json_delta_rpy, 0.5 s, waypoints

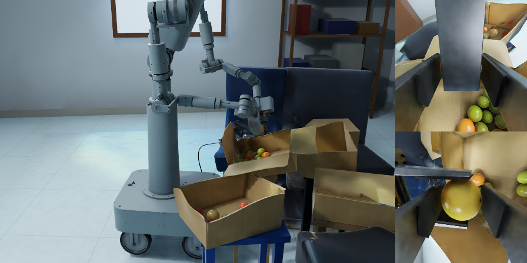R 481 -126 341, 25 68 -69, 11 -73 -68, 49. L 481 -124 343, 6 -83 -55, -96 11 -27, 48. Base. Head -24 71. Camera 388 -2063 1027, -10 93 -34, 99 11 0

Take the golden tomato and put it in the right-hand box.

{"right": {"position": {"x": 0.0, "y": -0.3, "z": -0.6}, "rotation": {"roll": -0.1, "pitch": 0.0, "yaw": 0.0}, "grip": 0.46}, "left": {"position": {"x": -0.1, "y": -0.1, "z": 0.0}, "grip": 0.54}, "base": {"forward": -0.1, "left": 0.0, "turn_left": 0.0}, "head": {"pan": 0.1, "tilt": -0.1}}
